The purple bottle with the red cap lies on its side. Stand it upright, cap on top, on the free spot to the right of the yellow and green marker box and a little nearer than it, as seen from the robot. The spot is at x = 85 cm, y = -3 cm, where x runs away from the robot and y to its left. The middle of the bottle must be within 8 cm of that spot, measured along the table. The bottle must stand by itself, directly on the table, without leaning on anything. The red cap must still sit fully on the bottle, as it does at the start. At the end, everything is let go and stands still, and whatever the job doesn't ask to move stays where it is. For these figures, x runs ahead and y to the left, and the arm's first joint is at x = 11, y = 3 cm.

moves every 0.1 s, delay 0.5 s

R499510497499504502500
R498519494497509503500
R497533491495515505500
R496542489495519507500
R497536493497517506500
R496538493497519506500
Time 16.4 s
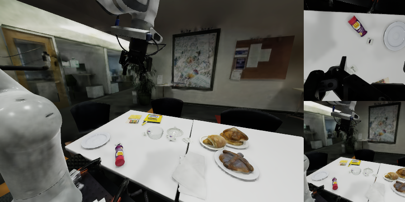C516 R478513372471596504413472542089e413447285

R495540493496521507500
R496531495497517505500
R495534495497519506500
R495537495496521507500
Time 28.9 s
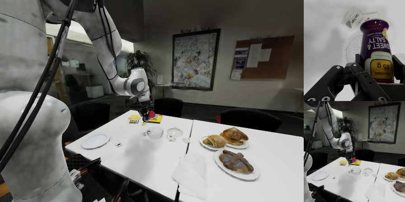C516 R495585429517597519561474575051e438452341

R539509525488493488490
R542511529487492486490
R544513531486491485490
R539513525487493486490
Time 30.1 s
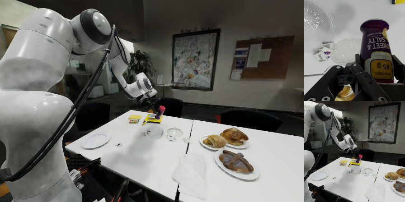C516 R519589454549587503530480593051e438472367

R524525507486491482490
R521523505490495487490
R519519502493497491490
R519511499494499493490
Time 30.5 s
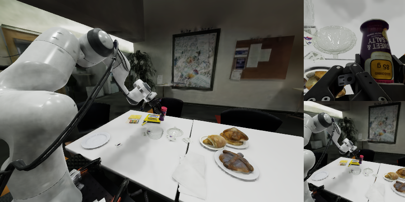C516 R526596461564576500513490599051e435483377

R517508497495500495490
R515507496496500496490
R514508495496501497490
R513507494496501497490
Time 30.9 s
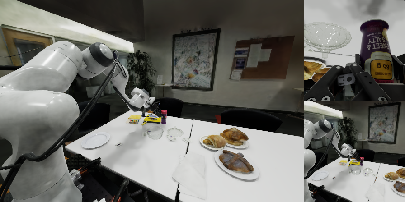C516 R528603464573568499504497600051e432493382

R513508493496501497490
R513508493497501497490
R513507492497501497490
R513506493497501497490
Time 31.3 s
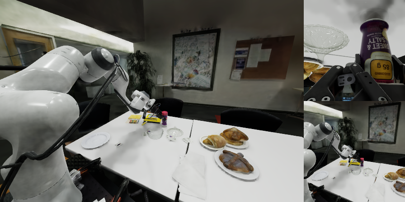C516 R529606465575566499503498600051e432497384

R513504493496500498490
R513502494496500498490
R513501494496500498490
R513501494496500498490
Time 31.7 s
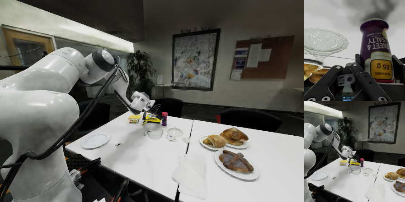C516 R529609465575566499503498600051e432499385

R513502493496500498490
R511502493496500498490
R508501495497500499490
R504500498
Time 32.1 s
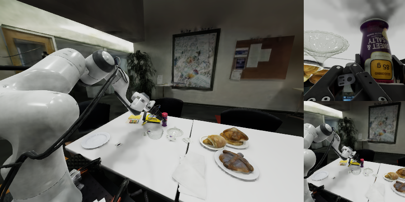C516 R529609465575566499503498600051e432500385

hold
hold
hold
R498500500
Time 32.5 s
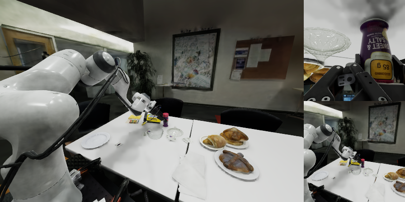C516 R532610464576565497504500600051e433500385

R498500500
R498500499
R498501499
R498501499
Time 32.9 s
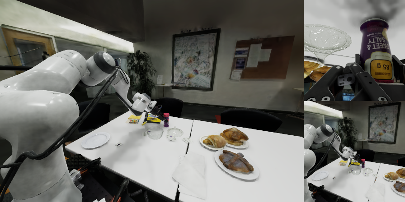C516 R533609463577564497503501600051e433501385

R498501499
R498501499
R498500499500501500538
R498500499500500500538
R498497499500500500538
R498495500500500500530
R491487500500500500521
R484478500500500500511
R473465499
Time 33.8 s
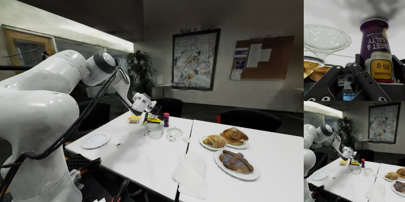C516 R533609463577564497503501600059e433501385

R465455496
R464453493
R466455490
R475466487
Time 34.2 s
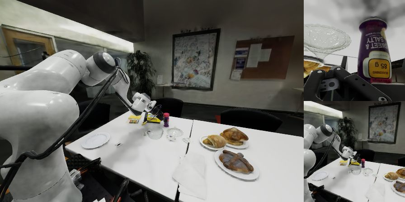C516 R531608465577564497503501600089e432499385

R483476486
R492487487
R497493488
R500496490
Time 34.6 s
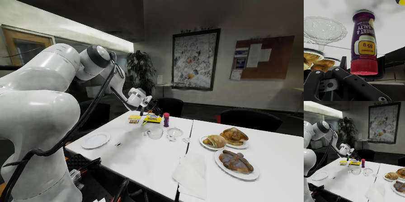C516 R523597467577563498503500600089e427493383

R500497492
R500496493
R500496494
R500496495
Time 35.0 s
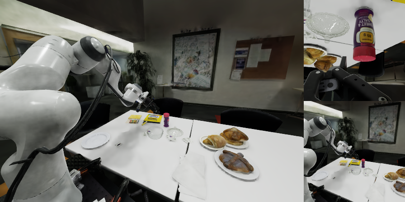C516 R517590466576564497504500600089e424486380

R500497497
R500498499
hold
hold
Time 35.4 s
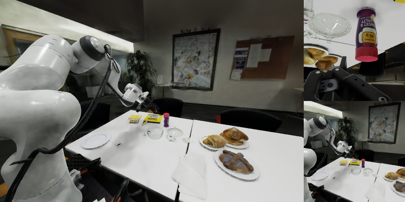C516 R517590465576564496504501600089e424486380

R501500502
R501501502
R501501502
hold
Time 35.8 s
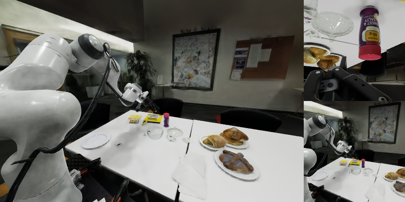C516 R517589464576564496504501600089e423484379

hold
hold
hold
hold
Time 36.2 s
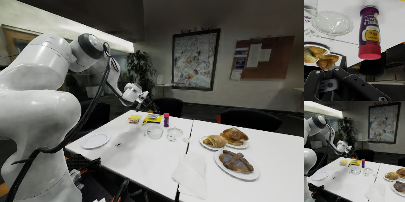C516 R517589464577564497503502600089e423484379

hold
hold
hold
hold
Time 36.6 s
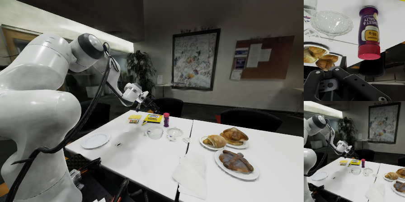C516 R517589464577564497503501600089e423484379

hold
hold
hold
hold
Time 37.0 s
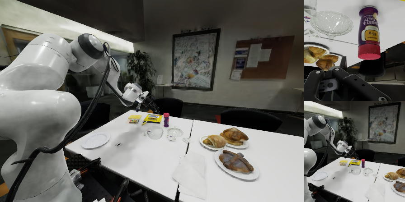C516 R517589464577564497503501600089e423484379

done
